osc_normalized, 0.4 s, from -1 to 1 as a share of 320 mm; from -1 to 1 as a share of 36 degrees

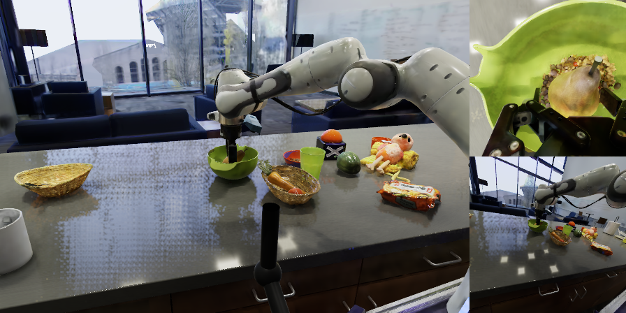R 727 292 38, 3 -1 -100, -96 26 -3, 88. Camera -257 660 475, 87 -34 -35, -36 -93 0

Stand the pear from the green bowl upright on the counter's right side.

[0.001, 0.001, 0.001, -0.005, 0.013, -0.002, -0.09]
